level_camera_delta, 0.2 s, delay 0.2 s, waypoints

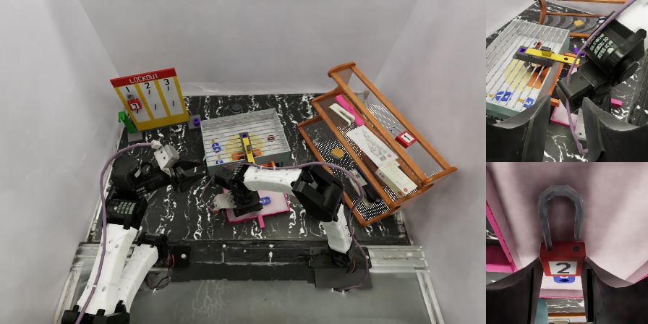R 27 944 384, 4 100 2, -30 0 96, 42. L -142 672 383, 87 10 49, 49 -1 -87, 36. Camera 962, -2 86 52, 100 2 0

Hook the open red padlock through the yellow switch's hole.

R505460485508504506458 L498500502500499500501
